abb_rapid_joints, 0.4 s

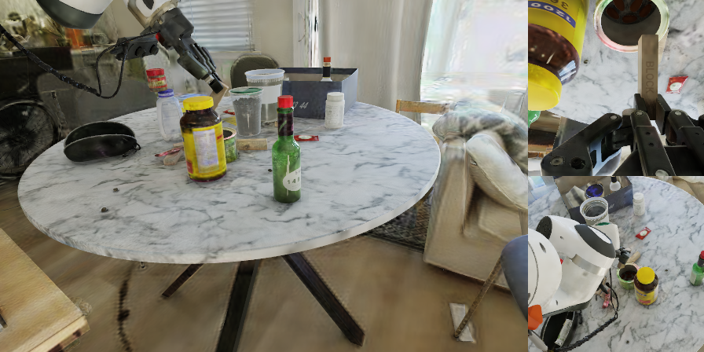R joints 51 16 -63 -136 -44 162 92, 563 -156 164, 28 -49 -82, 87 50 0, 15. Camera 85 -659 280, 70 56 -44, 61 -79 -5
MoveAbsJ [50.8,16.4,-62.7,-136.2,-44.5,161.6,92.0], vmax, fine, tool0;
g_MoveTo 14.9;

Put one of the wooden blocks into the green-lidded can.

MoveAbsJ [71.0,44.4,-79.0,-139.1,-65.5,172.7,131.3], vmax, fine, tool0;
g_MoveTo 0.1;
